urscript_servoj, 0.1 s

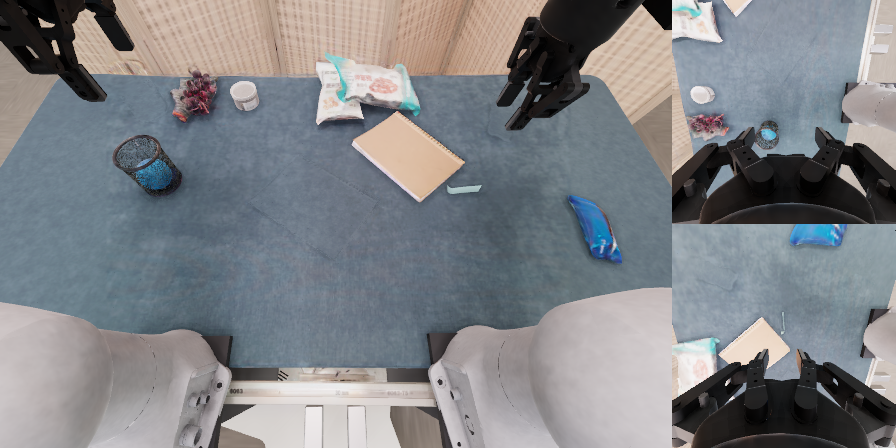R joints -1 -32 -3 -161 0 129 41, 343 -268 225, 1 3 -100, -100 -1 -1, 40. L joints 0 -40 0 -154 -1 111 44, 324 244 304, -3 0 -100, -100 0 3, 85. Camera 20 -9 511, 44 -1 -90, -1 -100 0
servoj([-0.0192, -0.5586, -0.0480, -2.8032, -0.0001, 2.2513, 0.7141]) # right
rq_move(134) # right
servoj([-0.0061, -0.7060, -0.0054, -2.6818, -0.0089, 1.9423, 0.7760]) # left
rq_move(0) # left

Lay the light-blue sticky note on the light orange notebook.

servoj([-0.0287, -0.4145, -0.0701, -2.8495, -0.0215, 2.4244, 0.6711]) # right
rq_move(135) # right
